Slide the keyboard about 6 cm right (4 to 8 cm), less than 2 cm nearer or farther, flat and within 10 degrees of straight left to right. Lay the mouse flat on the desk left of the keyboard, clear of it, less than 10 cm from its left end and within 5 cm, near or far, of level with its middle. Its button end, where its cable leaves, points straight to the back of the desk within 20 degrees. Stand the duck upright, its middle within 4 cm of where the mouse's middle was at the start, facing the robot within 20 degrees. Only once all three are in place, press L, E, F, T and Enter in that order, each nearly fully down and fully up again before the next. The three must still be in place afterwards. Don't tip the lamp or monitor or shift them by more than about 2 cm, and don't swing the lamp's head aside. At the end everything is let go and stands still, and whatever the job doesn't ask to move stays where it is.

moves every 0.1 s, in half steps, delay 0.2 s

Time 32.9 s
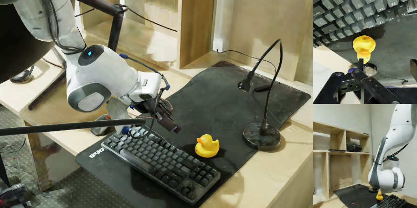C535 R516675477561576522466499594072e423548428

R545518489e527522505
R536518497500502500500e522520508
R528518498
R526518499
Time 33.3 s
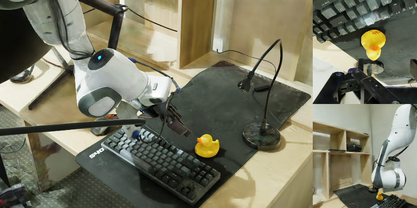C535 R523675474562575522467499595072e426550427

R528518498
R531518494
R528518496
R522518500
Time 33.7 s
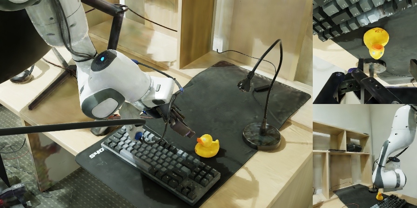C535 R525675473563575521468499595072e427550427

R517518503
R513518505
R511518504
R511516504
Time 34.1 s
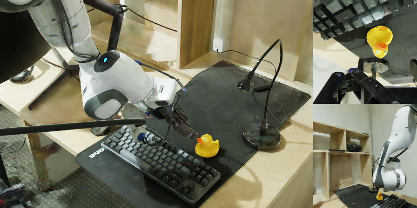C535 R526675472563575521469500595072e428551427

R507510503
R505506503
hold
hold
